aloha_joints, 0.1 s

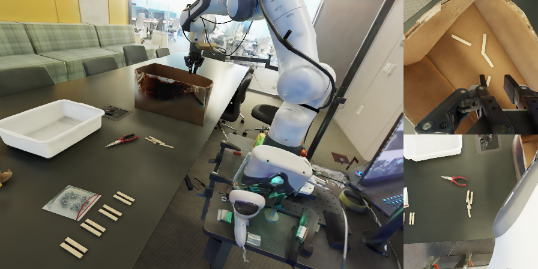R joints -23 40 -22 -78 14 116 -18, 566 -461 309, -1 1 -100, 48 88 0, 27. Camera 89 662 599, 25 -82 -51, -91 -38 16
[-0.402, 0.703, -0.383, -1.359, 0.249, 2.032, -0.306, 0.32]

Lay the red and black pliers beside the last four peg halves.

[-0.399, 0.701, -0.383, -1.363, 0.246, 2.037, -0.312, 0.36]
